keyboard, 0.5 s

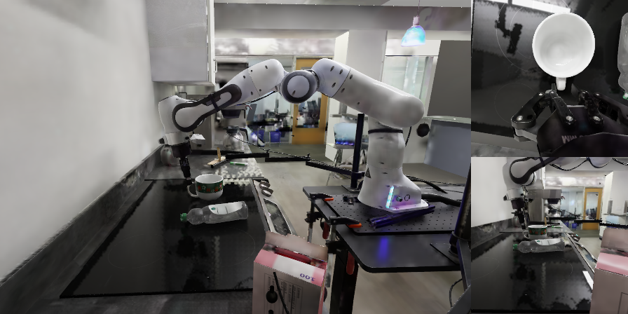R -196 352 995, 19 98 4, 25 0 -97, 39. Camera 442, 0 24 97, 100 0 0

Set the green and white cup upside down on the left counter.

> d2 f14 w1 x39
